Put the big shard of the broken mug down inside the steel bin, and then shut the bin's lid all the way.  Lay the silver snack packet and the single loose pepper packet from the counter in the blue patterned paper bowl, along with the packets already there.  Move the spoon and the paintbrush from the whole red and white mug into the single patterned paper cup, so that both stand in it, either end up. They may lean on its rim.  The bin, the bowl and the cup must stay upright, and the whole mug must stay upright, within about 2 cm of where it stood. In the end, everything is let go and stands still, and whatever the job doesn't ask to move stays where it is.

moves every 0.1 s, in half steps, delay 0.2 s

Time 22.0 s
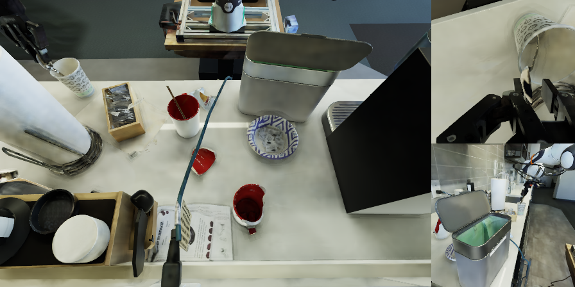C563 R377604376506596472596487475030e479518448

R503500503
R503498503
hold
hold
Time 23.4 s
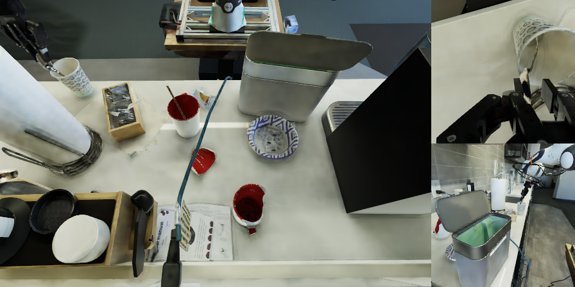C563 R377601378506596474596487475030e479516449

R589454491492502490500
R583484491496502493500
R593500486496500491500
R597504485494500490500
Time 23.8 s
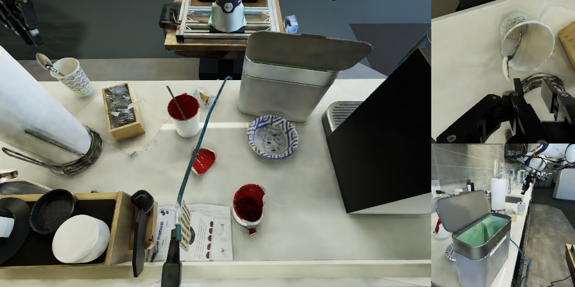C563 R384590377510595472595483474030e483511452

R604504482492502492500
R589502487493502494500
R591500485493502494500
R595498486491502494500
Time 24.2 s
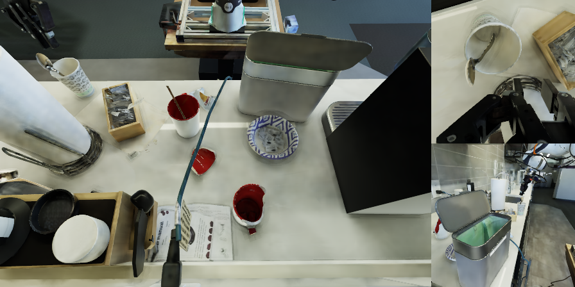C563 R396590374515595471594478475030e488507454

R602500484491504494500
R588500488493504496500
R590500487493504496500
R595500486491504494500
